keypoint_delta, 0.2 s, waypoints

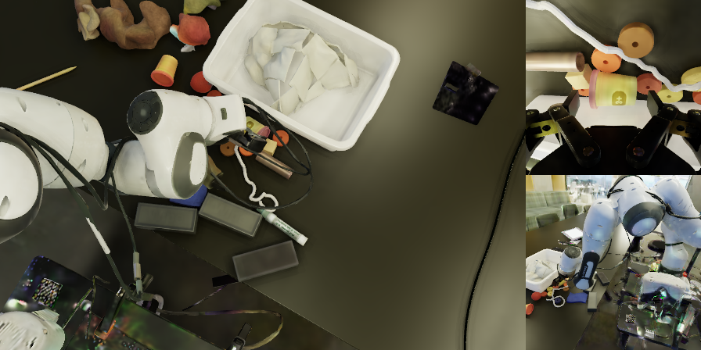R -32 986 398, 44 86 27, -74 18 65, 83. Camera 1029, 0 96 29, 100 0 0

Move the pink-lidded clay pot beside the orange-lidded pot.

R503509504496501504503498499
